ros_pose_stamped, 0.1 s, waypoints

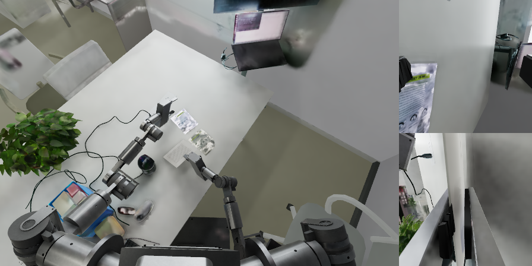R 494 38 75, 61 62 -50, -36 -35 -87, 7. L 839 136 99, 77 -44 -47, 41 -23 88, 96. Camera 38 -46 1321, 44 1 -90, 3 -100 1
right_pose: {position: {x: 0.4941, y: 0.0380, z: 0.0751}, orientation: {x: -0.799, y: 0.332, z: -0.188, w: 0.465}}
right_gripper: {position: 0.0071}
left_pose: {position: {x: 0.8390, y: 0.1355, z: 0.0988}, orientation: {x: 0.741, y: 0.429, z: 0.257, w: 0.447}}
left_gripper: {position: 0.0958}

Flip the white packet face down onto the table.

right_pose: {position: {x: 0.4950, y: 0.0371, z: 0.0751}, orientation: {x: -0.800, y: 0.330, z: -0.190, w: 0.464}}
right_gripper: {position: 0.0033}
left_pose: {position: {x: 0.8391, y: 0.1355, z: 0.0992}, orientation: {x: 0.743, y: 0.429, z: 0.254, w: 0.446}}
left_gripper: {position: 0.0960}
